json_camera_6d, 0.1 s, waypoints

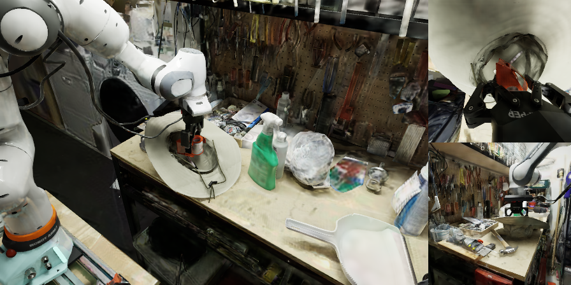R -76 13 1054, -3 82 57, 34 -53 78, 76. Camera 693, 0 -82 -58
{"arm": {"position": [-0.076, 0.013, 1.054], "rotation": [-0.938, -0.223, 0.264, 0.344, -0.525, 0.779], "gripper": 0.076}}

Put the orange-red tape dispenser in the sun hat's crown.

{"arm": {"position": [-0.074, 0.023, 1.071], "rotation": [-0.946, -0.191, 0.261, 0.323, -0.545, 0.774], "gripper": 0.036}}
